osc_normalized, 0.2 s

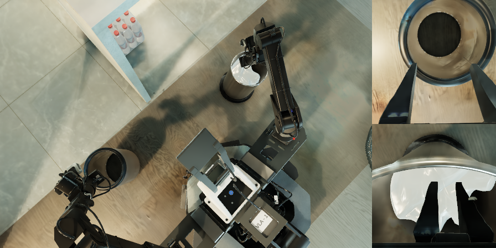R 301 -573 253, 26 -15 -96, -48 -88 1, 14. L 423 347 436, 40 -7 -91, -17 -99 0, 52. Camera 183 26 1405, 10 -11 -99, -73 -68 0

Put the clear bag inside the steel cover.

[0.000, 0.000, 0.000, 0.000, 0.000, 0.000, 1.00, -0.008, -0.030, 0.026, -0.004, -0.026, -0.002, -0.03]
